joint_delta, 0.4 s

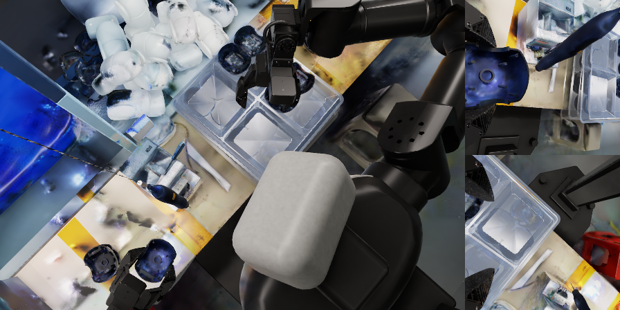R joints -50 -79 48 -135 -13 10 86, 285 -203 279, -17 30 -94, 75 66 8, 92. L joints 69 55 51 -146 20 23 -57, 233 246 205, 17 -61 -77, -98 -19 -6, 76. Camera 161 48 1112, 12 -13 -98, -74 -68 0

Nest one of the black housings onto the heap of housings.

R536410523614557424487501 L499389458484500549590488
